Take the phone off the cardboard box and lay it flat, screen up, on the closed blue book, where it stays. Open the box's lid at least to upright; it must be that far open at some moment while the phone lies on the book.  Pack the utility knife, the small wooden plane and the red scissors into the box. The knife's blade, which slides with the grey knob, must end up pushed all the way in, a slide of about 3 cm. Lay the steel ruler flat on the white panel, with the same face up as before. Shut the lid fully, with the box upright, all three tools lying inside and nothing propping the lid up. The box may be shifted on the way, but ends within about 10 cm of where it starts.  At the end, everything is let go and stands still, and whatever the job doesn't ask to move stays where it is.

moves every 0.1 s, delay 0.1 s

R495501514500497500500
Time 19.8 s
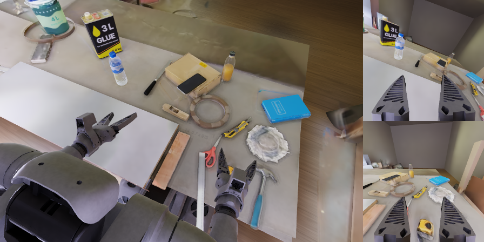C556 R557671327536537586592501461119e475633186 L439671375539537585590467473119e388630220

R491501529500495500500
R488500537500493500500
R493499525500496499500
R492498526501496499500
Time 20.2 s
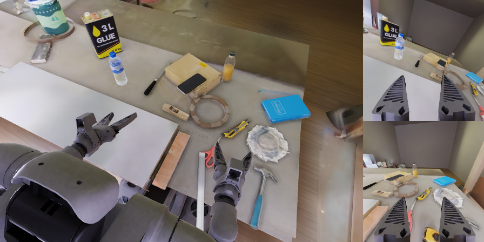C556 R554672336531537588594501467119e481643191 L439671375539537585590467473119e388630220

R491501531500494500500
R490500536500493500500
R492498526501495500500
R491498526501496500500
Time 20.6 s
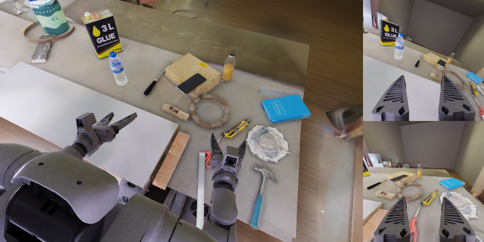C556 R551673348524537590596501473119e489655199 L439671375539537585590467473119e388630220

R488501532500494500500
R491500536500494499500
R493498525500496499500
R493498525500496500500
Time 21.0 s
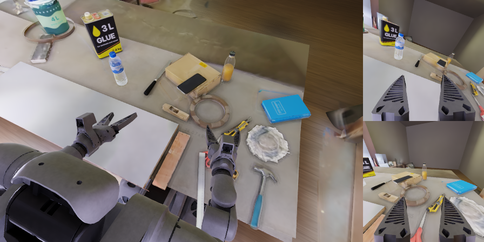C556 R546673359518537591598501480119e496663210 L439671375539537585590467473119e388630220

R490501531499496500500
R488500536500496500500
R495498524
R496498524500499499500
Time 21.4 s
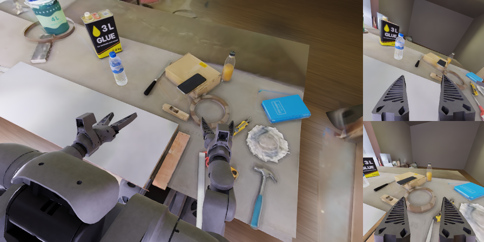C556 R542674371513538592599502485119e501669221 L439671375539537585590467473119e388630220

R491501531
R491500535499500500500
R495498524
R495497524499501500500
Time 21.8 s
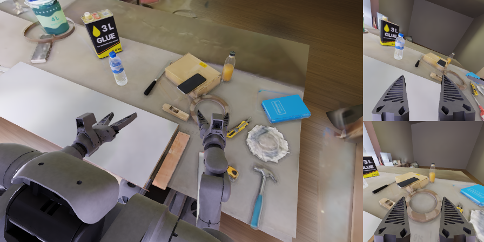C556 R538675382512539591599501487119e503672233 L439671375539537585590467473119e388630220

R491501530498503500500
R489499535499503501500
R493498524
R493498524499504500500
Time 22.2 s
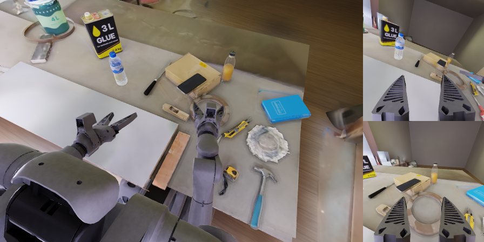C556 R534675393514541590599502484119e500672245 L439671375539537585590467473119e388630220

R490500530498506500500
R487499535498506501500
R492498524499505501500
R490498524499506501500
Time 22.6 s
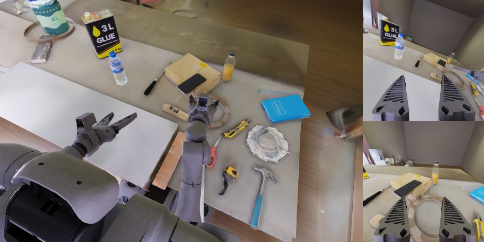C556 R530676404521544588597502476119e494669257 L439671375539537585590467473119e388630220

R489500530498509501500
R484497536498509502500e478480538
R488495525499506502500e491487526
R490494522499505501500
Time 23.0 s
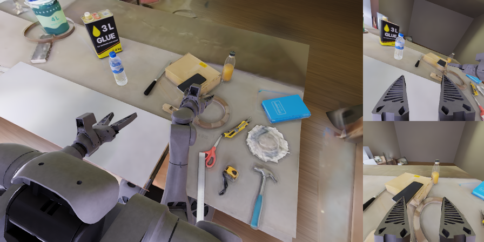C556 R526677414530547583594502465119e485663269 L439671375539537585590467473119e388630220

R490497525498507500500
R486496529499508501500
R485496530499508501500e500483530
R486496527499507501500e510487531
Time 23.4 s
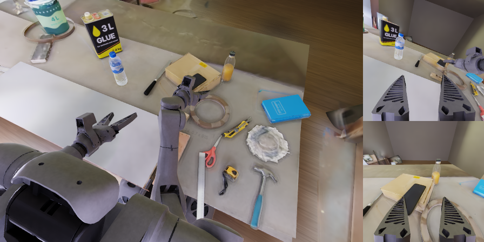C556 R522678423538551577589502455119e481656279 L439671375539537585590467473119e388630220

R494493523499506499500
R496495519500505499500
R494495517500504500500
R496496513500503500500
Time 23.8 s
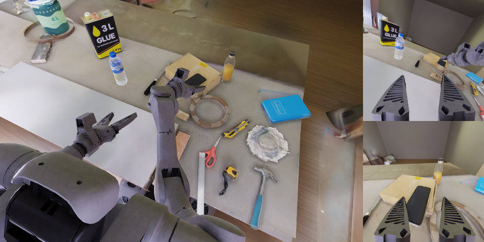C556 R519678431544552573585501448119e484651288 L439671375539537585590467473119e388630220

R497494511500503500500
R497496508
R498495508501502500500
R497497507
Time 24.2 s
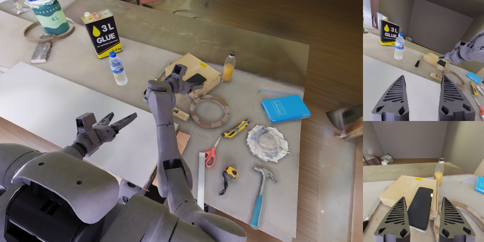C556 R517678435546553571583501445119e486648293 L439671375539537585590467473119e388630220

R498498506500502500500
R498498506
R498497505
R499497503
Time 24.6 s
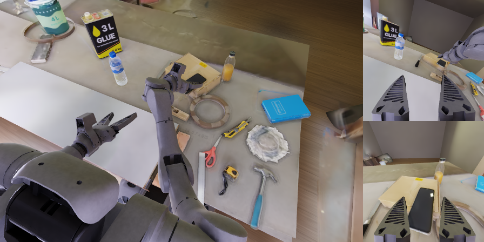C556 R517678437548553570582501443119e487647296 L439671375539537585590467473119e388630220

R499498501
R499498501
R499498501
R499498500
hold
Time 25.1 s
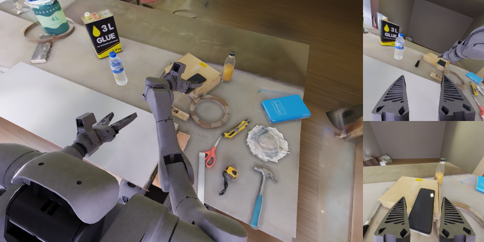C556 R517677437548553570582501443119e487646296 L439671375539537585590467473119e388630220

hold
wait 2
R503510505
R506518509
R508515509
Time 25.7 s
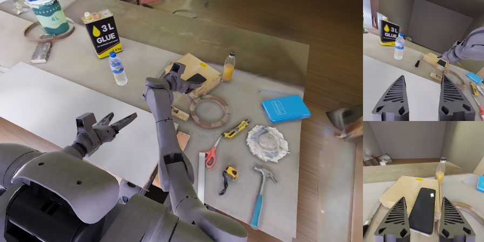C556 R516680439547553570582501443119e487646297 L439671375539537585590467473119e388630220

R508511505
R505510502
R504508501
R503506500
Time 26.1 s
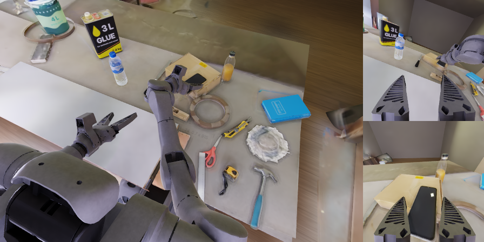C556 R518684440548553570582501443119e488646298 L439671375539537585590467473119e388630220

R502504500500500499495
R502503500500500499495
R501503500500500500494
R501502500500500500494
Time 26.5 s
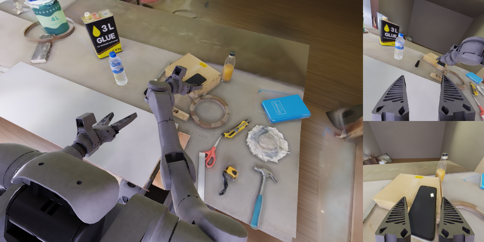C556 R518685440548553570582501443113e489646297 L439671375539537585590467473119e388630220

R501502499500500500494
R502502499500500500494
R501501500500500500494
R501500500500500500494
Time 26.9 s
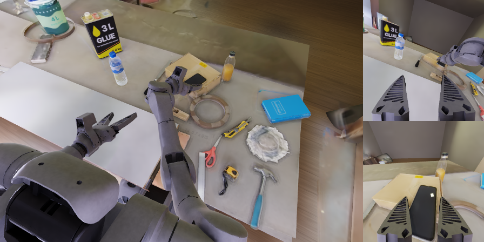C556 R518686440548553570582501443103e489646297 L439671375539537585590467473119e388630220

R500500500500500500494
R500499500500500500494
R500499500500500500494
R500500500500500500494
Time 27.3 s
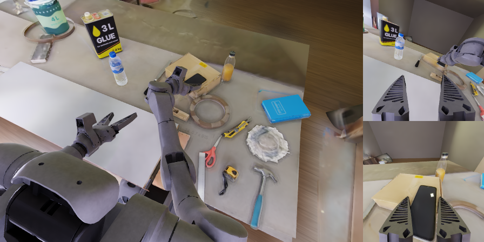C556 R518686440548553570582501443093e489646297 L439671375539537585590467473119e388630220

R500500500500500500494
R500500500500500500494
R500500500500500500494
R500500500500500500494
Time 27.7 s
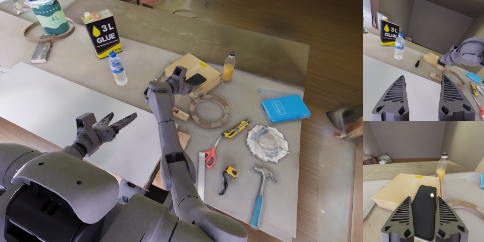C556 R518686440548553570582501443083e489646297 L439671375539537585590467473119e388630220

R500500500500500500494
R500500500500500500494
R500500500500500500495
R500500500500500500495
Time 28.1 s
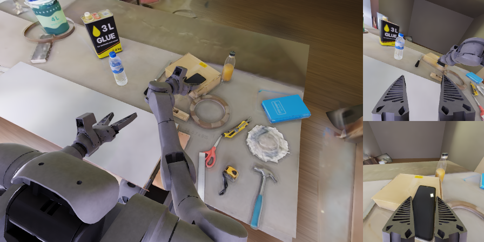C556 R518686440548553570582501443077e489646297 L439671375539537585590467473119e388630220

hold
R501500503500493500507
R502500506500486500500
R505503504499484499500
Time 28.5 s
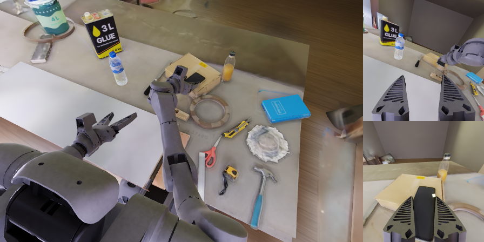C556 R518685442543553574586502449072e491648296 L439671375539537585590467473119e388630220

R506503503499486499500
R505503500499492499500
R504503500499494499500
R502503501499492499500
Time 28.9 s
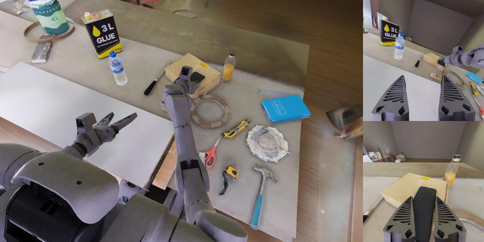C556 R519685444530553580593502464073e500654294 L439671375539537585590467473119e388630220

R502503501499493499500e521506499
R502503500499496499500e517504500
R503503499499498499540
R502503499499499500540
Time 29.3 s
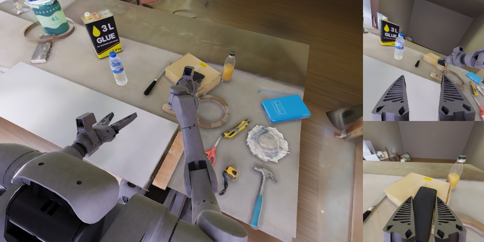C556 R520685444524553581596501471083e506655294 L439671375539537585590467473119e388630220

R499501500500500500522
R500499500500500500505
hold
hold
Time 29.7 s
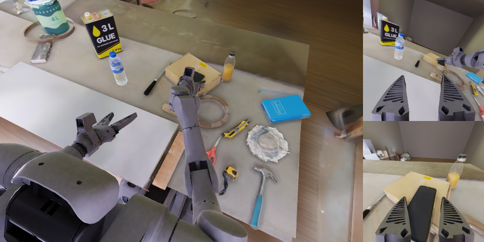C556 R520686444524553581596501471114e506655294 L439671375539537585590467473119e388630220

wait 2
R501498500500507500500
R501498500500513500500
R496496502501515501500
R496495501501515501500
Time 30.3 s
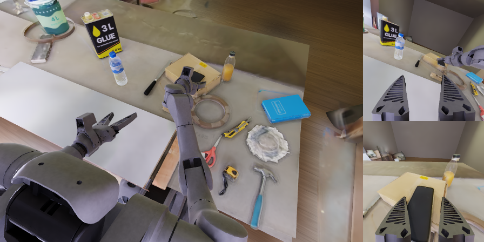C556 R521686443534553577592500460114e501653296 L439671375539537585590467473119e388630220

R495496502501509501500
R496497502
R500498501
hold
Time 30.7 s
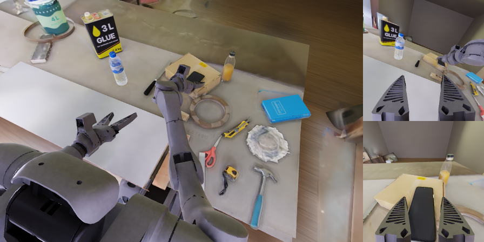C556 R520685444542553574587501450114e495649298 L439671375539537585590467473119e388630220

hold
hold
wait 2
R498502499500504500495
R496504499499508500495
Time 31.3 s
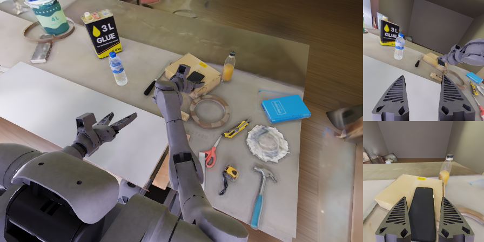C556 R520685444543553573586501449113e494648298 L439671375539537585590467473119e388630220

R493503500500506500491
R493499501500503500491
R496500501500501500495
R498499501
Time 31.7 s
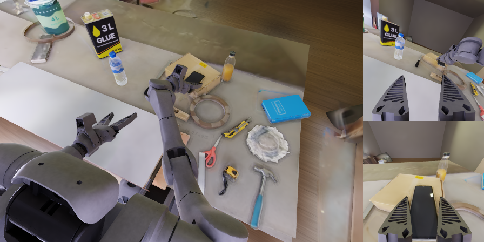C556 R519686443548553569582500443100e490644300 L439671375539537585590467473119e388630220

R500500500500500500495
R499500500500500500495
R499500500500500500491
R500500500500500500491
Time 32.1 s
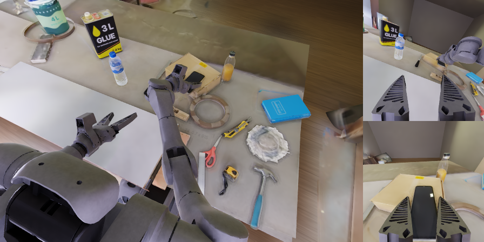C556 R519686443548553569582501442093e490643301 L439671375539537585590467473119e388630220

R500500500500500500491
R500500500500500500491
R500500500500500500491
R500500500500500500491
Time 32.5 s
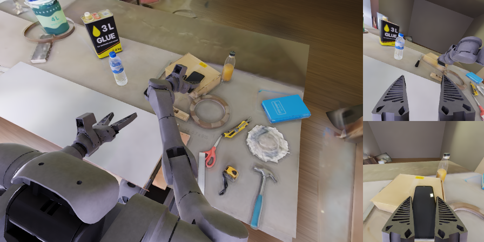C556 R519686443548553569582501442077e490643301 L439671375539537585590467473119e388630220

R500500500500500500491
R500500500500500500495
R500500500500500500495
R500493500500500500495
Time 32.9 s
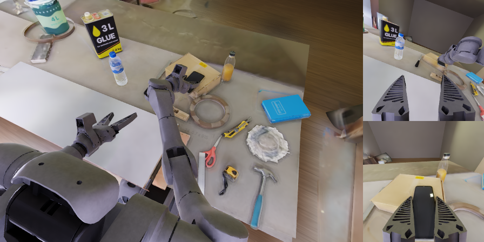C556 R519686443548553569582501442075e490643301 L439671375539537585590467473119e388630220

R500485500500500500506
R499480501
R498480501
R498487501
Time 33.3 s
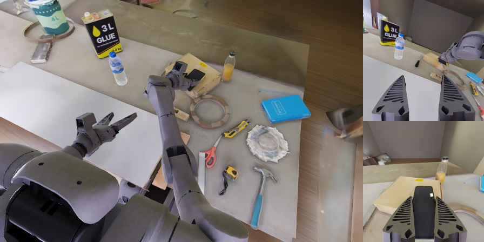C556 R519680443549553569582500442075e490643301 L439671375539537585590467473119e388630220

R499495501
hold
hold
R514499496500501501500
R528498492500503501500
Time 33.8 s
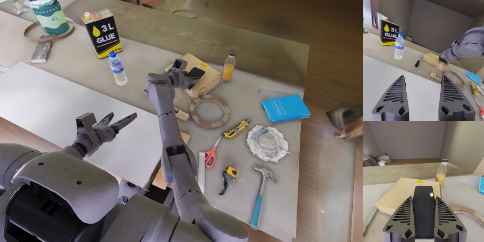C556 R520678443549553569582501442075e490643301 L439671375539537585590467473119e388630220

R536502488500504500500
R522504492
R522504492499503500500
R529503490499503500500
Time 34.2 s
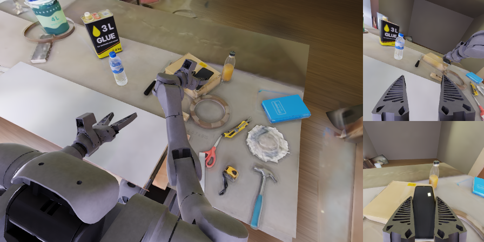C556 R531677440551553568579502439075e493645300 L439671375539537585590467473119e388630220

R536502488499504500500
R522503492e500503497
R521503492499502499500e498502497
R524503491500502500500
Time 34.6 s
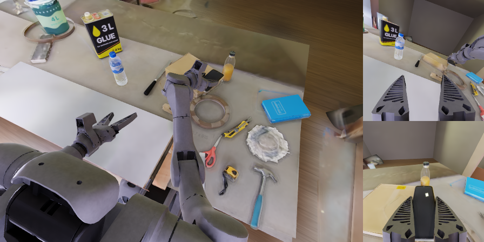C556 R543677437555553564576501435075e496647300 L439671375539537585590467473119e388630220

R532503489500504500500
R521503493
R521504493499502500500
R530504491500503500500
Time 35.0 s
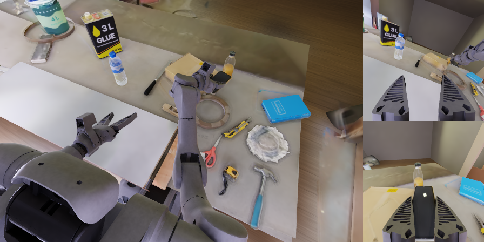C556 R553677434558553562573501432075e498648300 L439671375539537585590467473119e388630220

R535503489500503500500
R520504493e500500499
R521505493499502500500e498499500
R523507492499503501500
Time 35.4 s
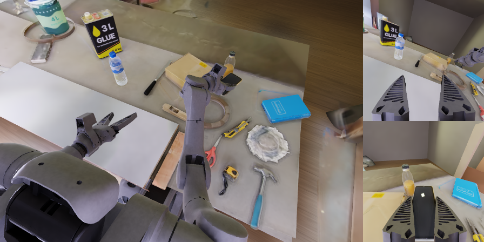C556 R565677431560553560570501429075e501649299 L439671375539537585590467473119e388630220

R532506490500504500500
R521502494
R523501494500502500500
R530504492500503500500
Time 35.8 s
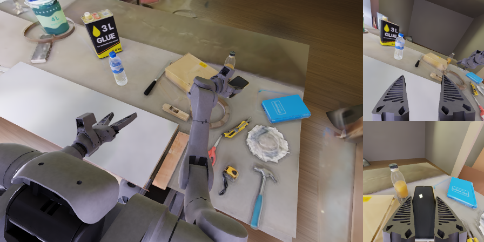C556 R574679427562554557567501426075e503650300 L439671375539537585590467473119e388630220

R535504490500504500500
R521502495
R522501496501502500500
R529503494501503500500e505499502
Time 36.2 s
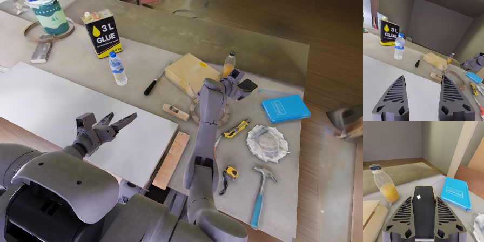C556 R585681424565554554564501423075e507650300 L439671375539537585590467473119e388630220

R536503490500504499500e507498503
R518502496
R521501495500502500500
R531503492500503500500
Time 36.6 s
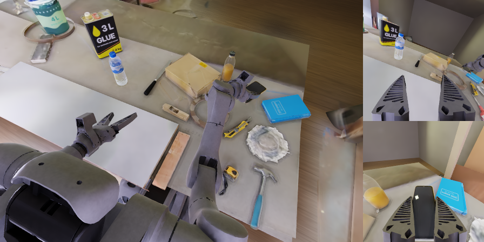C556 R596682421567554551560501420075e510650301 L439671375539537585590467473119e388630220

R536503491500504500500
R521501496
R521500496501502500500
R529504493501503500491
